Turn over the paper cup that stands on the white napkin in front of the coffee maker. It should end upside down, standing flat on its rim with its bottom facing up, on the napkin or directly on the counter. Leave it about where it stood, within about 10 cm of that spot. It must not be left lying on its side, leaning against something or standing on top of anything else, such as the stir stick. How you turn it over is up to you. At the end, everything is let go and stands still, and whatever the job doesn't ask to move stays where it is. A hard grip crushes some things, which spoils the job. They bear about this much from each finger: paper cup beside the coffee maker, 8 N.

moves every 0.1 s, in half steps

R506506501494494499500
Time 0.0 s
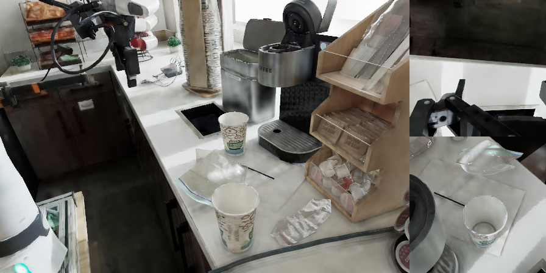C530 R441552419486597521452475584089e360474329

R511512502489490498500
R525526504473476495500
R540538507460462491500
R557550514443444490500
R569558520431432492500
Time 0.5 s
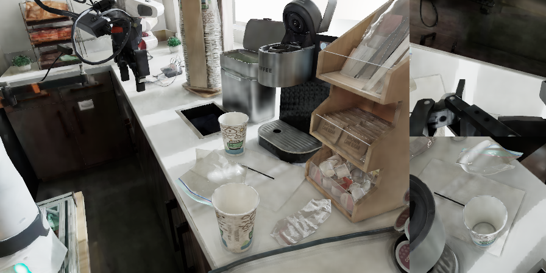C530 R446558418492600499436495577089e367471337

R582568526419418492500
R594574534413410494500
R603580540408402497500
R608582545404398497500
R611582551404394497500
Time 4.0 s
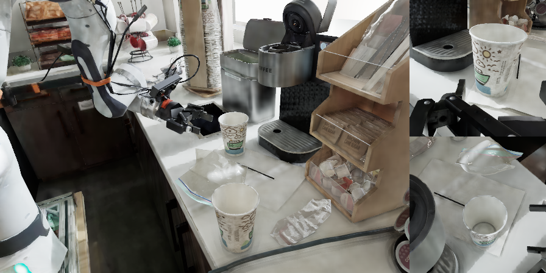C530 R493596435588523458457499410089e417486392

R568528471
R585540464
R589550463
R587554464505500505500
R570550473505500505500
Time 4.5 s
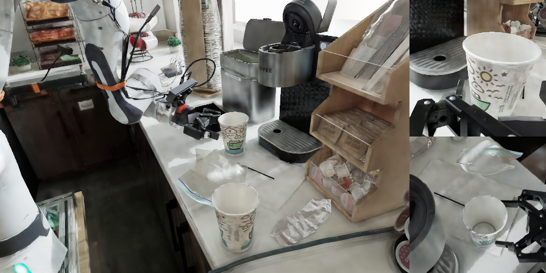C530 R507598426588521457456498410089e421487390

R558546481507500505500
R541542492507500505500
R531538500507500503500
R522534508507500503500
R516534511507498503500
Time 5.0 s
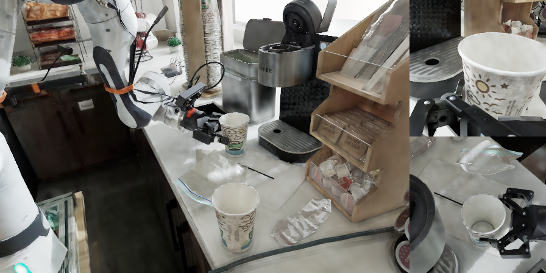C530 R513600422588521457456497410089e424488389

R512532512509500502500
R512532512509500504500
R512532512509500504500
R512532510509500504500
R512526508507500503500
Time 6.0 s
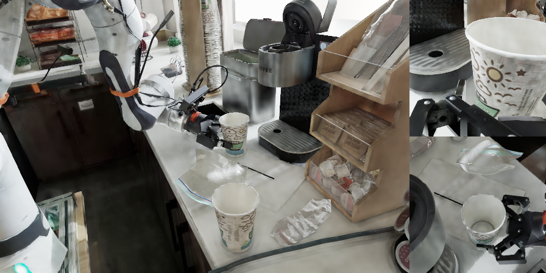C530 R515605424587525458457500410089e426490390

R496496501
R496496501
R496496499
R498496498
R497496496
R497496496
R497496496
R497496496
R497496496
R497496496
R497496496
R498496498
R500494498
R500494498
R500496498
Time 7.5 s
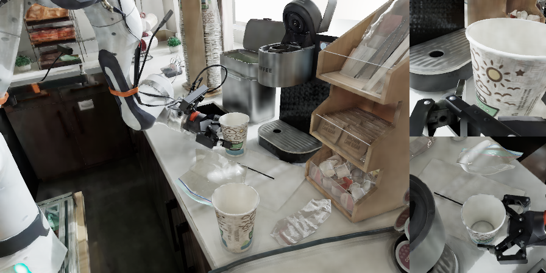C530 R514604424587525458457500410089e426490390

hold
hold
hold
hold
R500500500500500500486
R500500500500500500486
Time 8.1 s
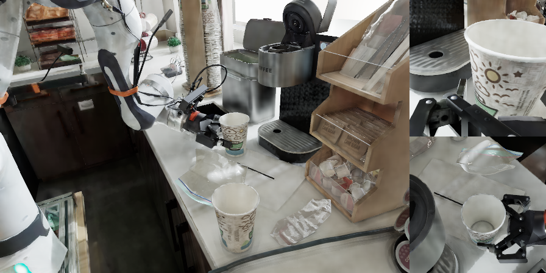C530 R514604424587525458457500410082e426490390

R500500500500500500488
hold
hold
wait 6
R500476500
R500452500
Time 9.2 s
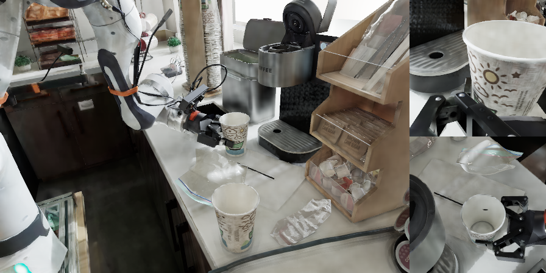C530 R514603424588524458457501410074e425489389

R500434500504502497500
R500424498509504496500
R497436492524508489500
R496454489540514485500
R496476487566522474500
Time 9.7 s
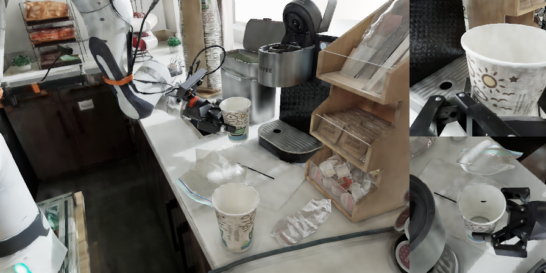C530 R516590425589522459455516412074e421484385

R496494487587526466500
R496506487610530455500
R498510488623534449500
R500510488632536443500
R502510489636538443500
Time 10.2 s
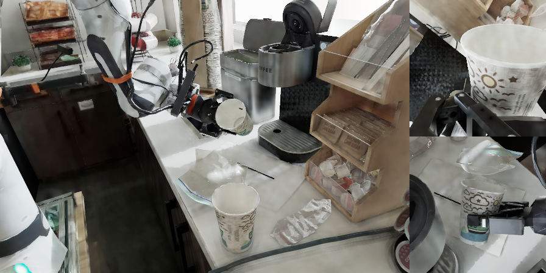C530 R517589423588522458459579454074e421483383

R502508489637538440500
R502508491637538440500
R502506491639538438500
R502506491639538438500
R503506493637536438500
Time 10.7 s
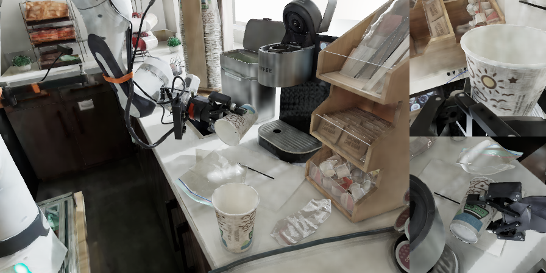C530 R517590421588522457496591540074e421483383

R503506493637536438500
R503506495632534441500
R504506497626532442500
R502506500609528450500
R502508500594524456500
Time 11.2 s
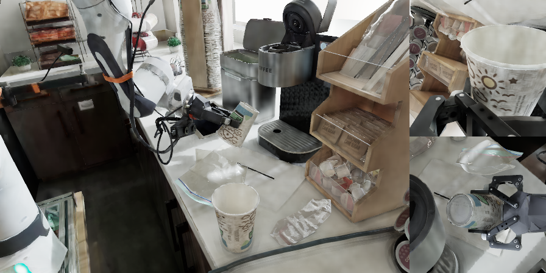C530 R517590421587523456536531588074e421482382

R502508502570516469500
R502508502553512478500
R502508502532506486500
R504508501517502493500
R504506501510500498500
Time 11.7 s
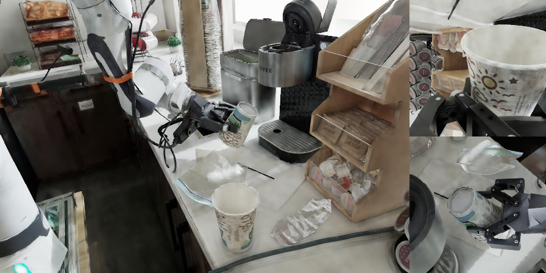C530 R517590420587523456544502590074e421482382

R504506501
R504506501
R504506501
R504504501
R502502502
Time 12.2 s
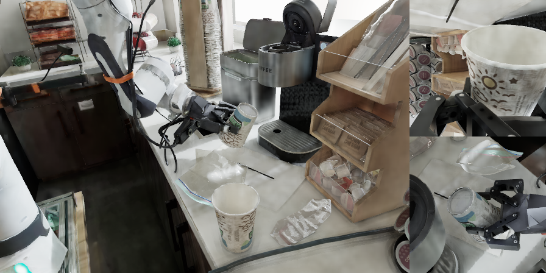C530 R518591421587524457544500590074e421482382

hold
hold
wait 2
R498510500
R496520503
R496528503
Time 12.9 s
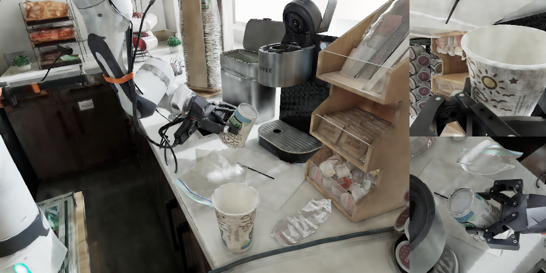C530 R518591420587525458544500590074e421482382

R496536503
R497538505
R497540507
R494534509
R490528512498500500500
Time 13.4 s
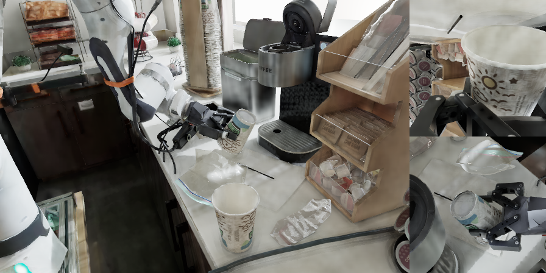C530 R516596420587526458543500590074e422484383

R482524515501500504500
R479524518501502506500
R475526517503502508500
R472528513504504509500
R471528509504506509500
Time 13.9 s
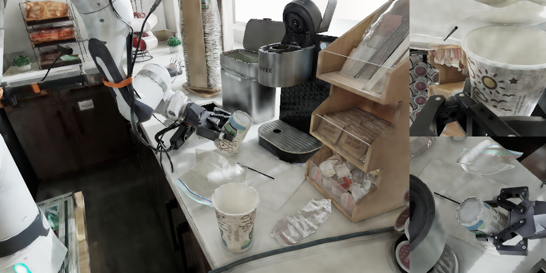C530 R514598424588528461541499591075e422484384

R472526505504506509500
R478524502502506510500
R482522499501506508500
R484520499501506508500
R485520497501506506500
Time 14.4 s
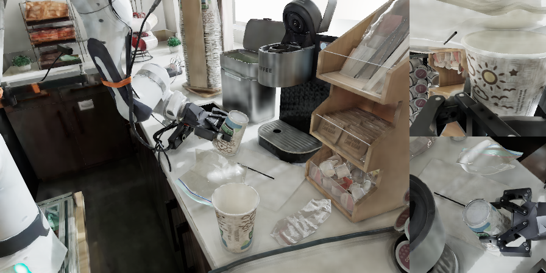C530 R513599424587530461541499591075e422484384

R485518497501506506500
R485518497501506506500
R487518496501506506500
R493514495499506504500
R497512496
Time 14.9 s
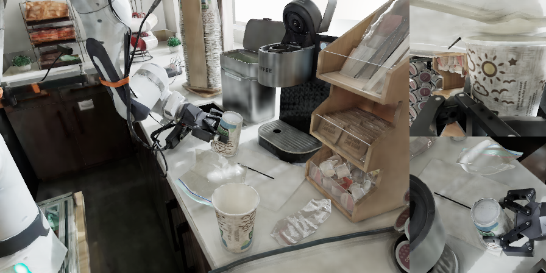C530 R510600424586532459543499590075e421484384

R502508498
R504506499
R506504501
R507502503
R507498503
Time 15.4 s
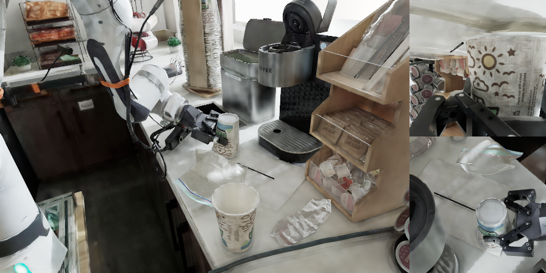C530 R510602424585533459544500590075e422484385

R507496503
R506494501
R504492499
R502492500
R500492500
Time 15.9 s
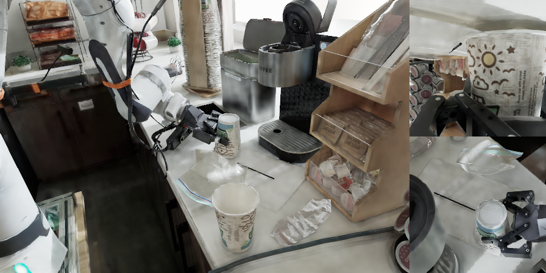C530 R511602424585533458544500590075e423485385

R500492500
R500492500
R498494500
R498494502
R498496502
R498496502
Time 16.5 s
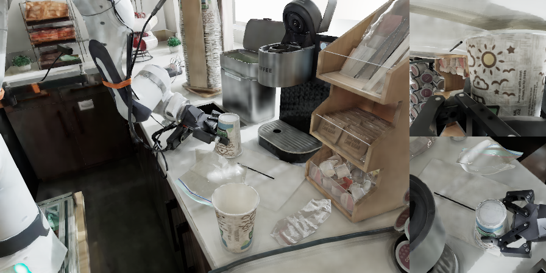C530 R511602424585532458544501590075e423485385

R498496502502498500514
R498496502502498500514
R498496502500498500512
R498496500
R491492504
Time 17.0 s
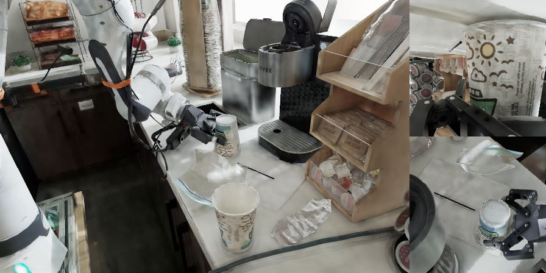C530 R511602424585532458544501590089e422485385

R483490507
R462480517
R443472523
R423462526
R412452528
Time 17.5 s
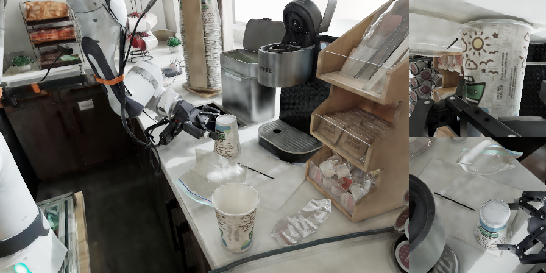C530 R504598430585532459543500590089e419484386

R411448524
R416446521
R435454512
R452464503
R472478493
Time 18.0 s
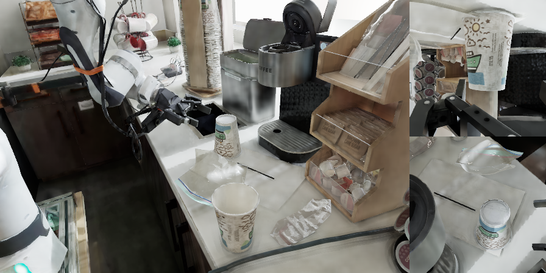C530 R491590436586532460543500590089e412480385

R485488486
R493496485
R493498485
R494498487
R494498487
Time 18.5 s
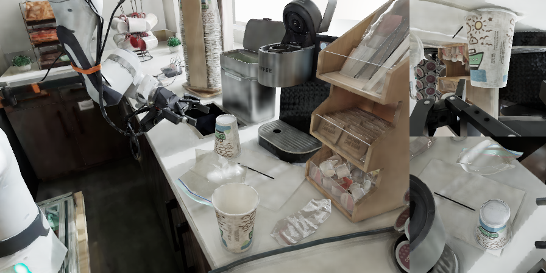C530 R490590435585532459543500590089e411479384

R496496489
R497496492
R499496496
hold
hold
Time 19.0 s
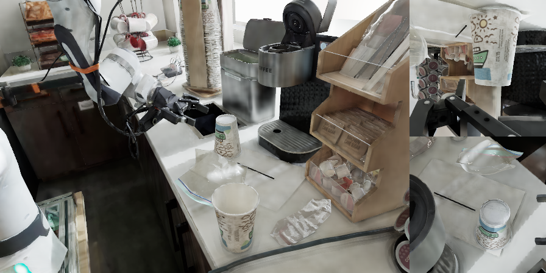C530 R489589434585532459544501590089e411479383

hold
hold
hold
hold
hold
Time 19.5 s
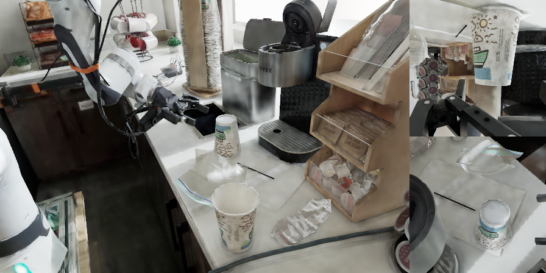C530 R489589434585532459544501590089e411479383

hold
hold
hold
hold
hold
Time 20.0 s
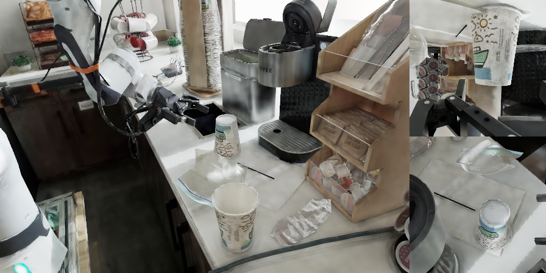C530 R489589434585532458544501590089e411479383

hold
hold
hold
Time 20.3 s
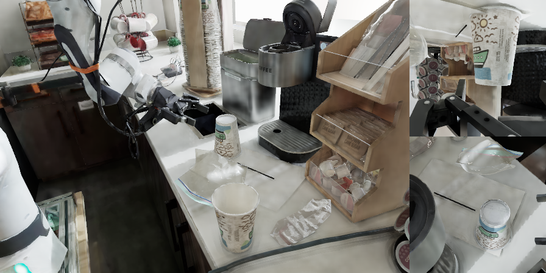C530 R489589434585532459544501590089e411479383

hold
hold
hold
hold
hold
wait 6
done
